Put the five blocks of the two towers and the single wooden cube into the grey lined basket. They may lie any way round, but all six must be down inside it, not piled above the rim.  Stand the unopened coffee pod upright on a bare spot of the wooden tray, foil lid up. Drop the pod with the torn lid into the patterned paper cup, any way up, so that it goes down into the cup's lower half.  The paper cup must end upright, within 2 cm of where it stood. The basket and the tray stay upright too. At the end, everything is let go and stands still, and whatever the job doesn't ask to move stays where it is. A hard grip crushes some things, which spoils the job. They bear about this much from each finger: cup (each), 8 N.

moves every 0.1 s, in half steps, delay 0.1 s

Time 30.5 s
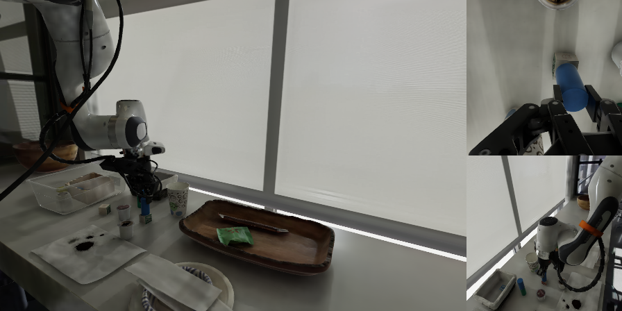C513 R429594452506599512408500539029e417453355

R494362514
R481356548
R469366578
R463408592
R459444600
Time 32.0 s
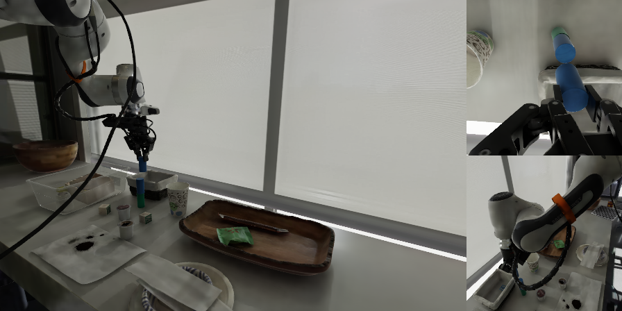C513 R415565488506599513408500539029e413462366

R475510594
R475516598
R471520606
R477518592
R479538586
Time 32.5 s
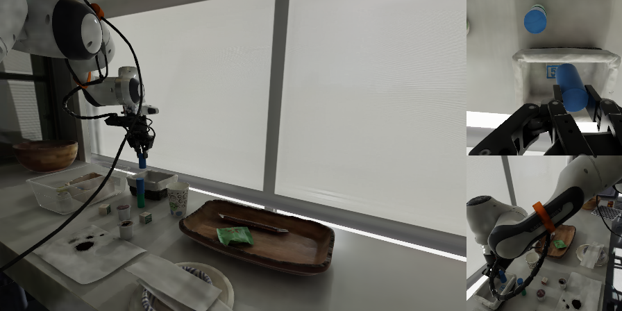C513 R409567502505599512408500539029e411475377

R481556582
R481570582
R485556568
R491566552
R498574536
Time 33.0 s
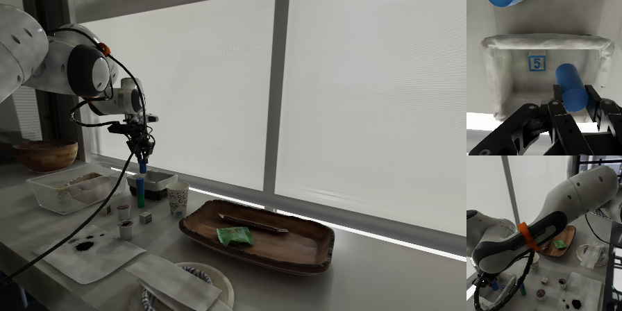C513 R406579512505599511408500539029e409491385

R500578526
R500564522
R500556524
R498546524506498500490
R498540522506498500490
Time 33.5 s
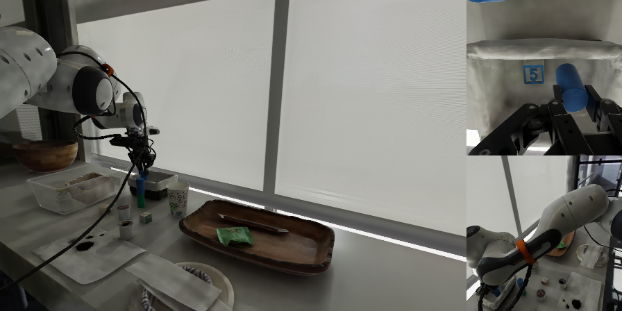C513 R406591512505599510408501539029e408500388

R498536522506498498490
R500526522506498498490
R500516522506500498490
R498508522508500500490
R500502522508498500490
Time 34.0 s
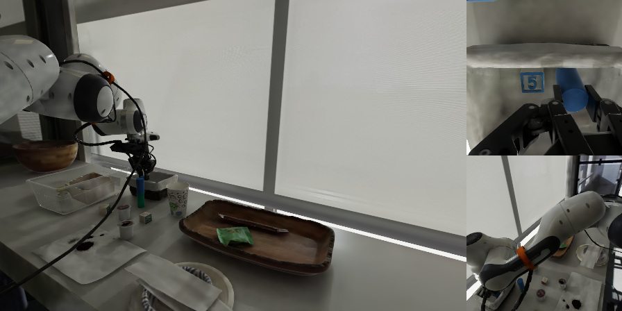C513 R406595513505599510408501540029e408502389

R500500520506498500490
R500502516
R500502516
R498510514
R498516510
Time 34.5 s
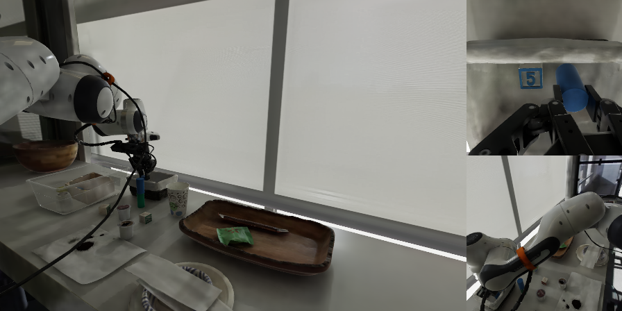C513 R406595514506599512408501540029e408503389

R498518506
R498518504
R500518504
R500514504
R498510504
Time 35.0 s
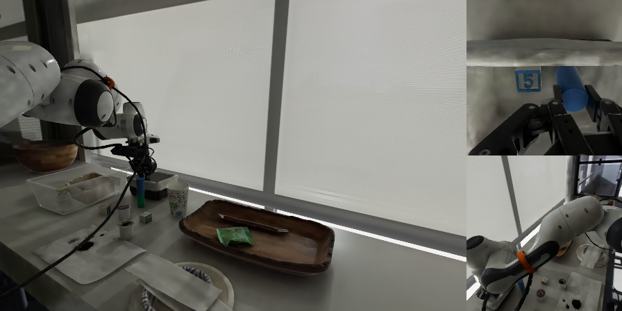C513 R406598514506599512408501540029e408505389

R498504504
R498500504502498500514
R498500504502498500509
R500500502500498500509
hold
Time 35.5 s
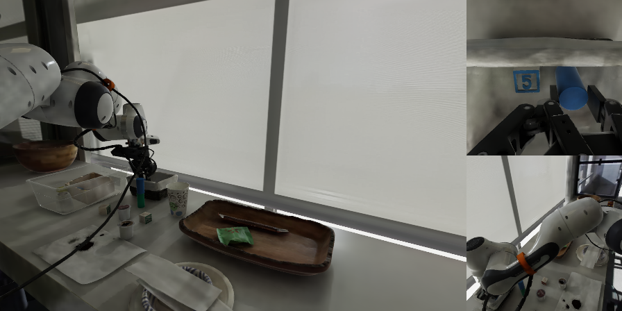C513 R406599515506599513408501539038e408506390

hold
hold
hold
hold
hold
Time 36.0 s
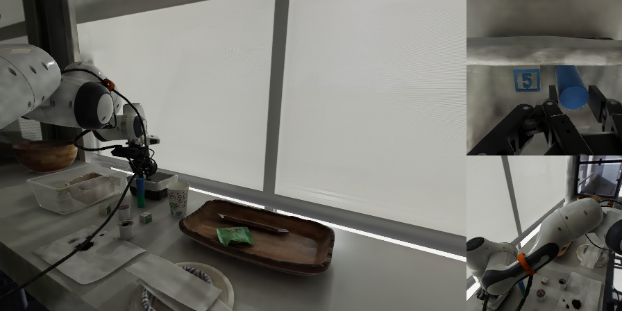C513 R406599515506599513408501539038e408507390

hold
hold
R498498496
R498498496
hold
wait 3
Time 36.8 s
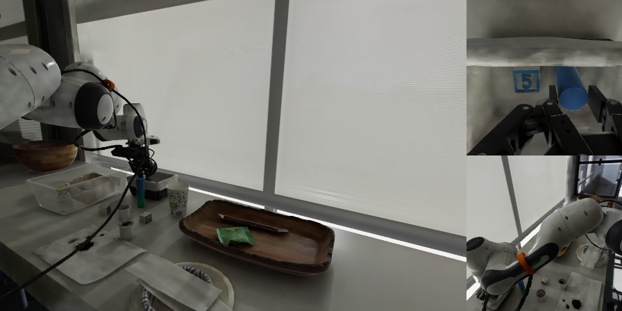C513 R406599515506599512408500539038e408506389

R500470498
R500442498
R508410472
R517384442
R527402410498502500505
R533426386498504502505
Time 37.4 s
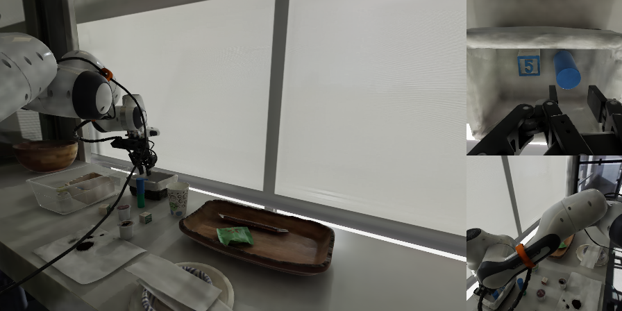C513 R408584513506599514408500539041e409494386

R535452374
R527474386
R523486382498504500507
R519490380500504500507
R521490376502506500505
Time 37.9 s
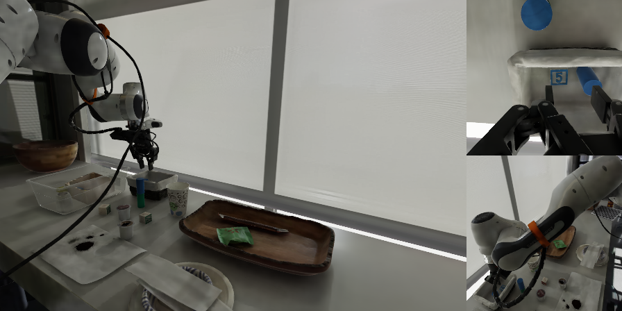C513 R414579498506599512408501540050e412475377

R517490392502506500500
R517488388502506500507
R517488386504508500507
R519490380504508502505
R515492394504506502500
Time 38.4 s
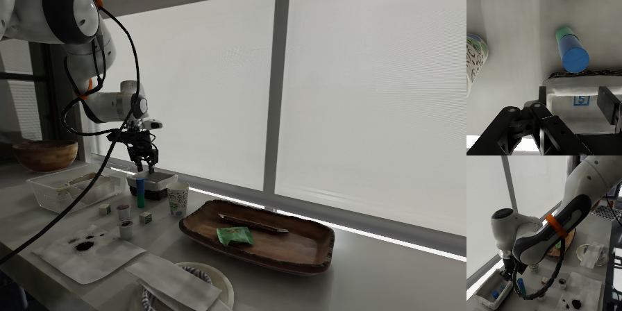C513 R419579483507599511410501543057e414464368

R517494392504506500506
R517498390506506500506
R519502382506506500505
R513500398506506500500
R513510398504504500500
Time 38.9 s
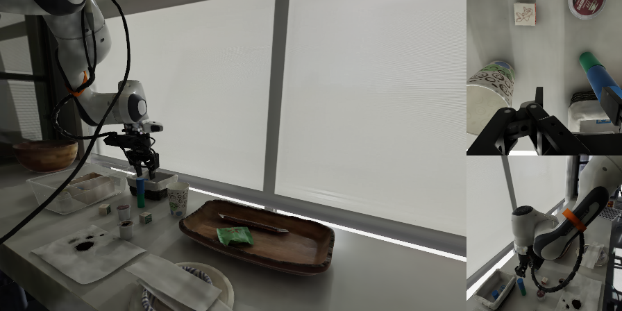C513 R424580469507599512411501546063e414456360

R511518398
R513530394
R509524410
R505536428
R501542446
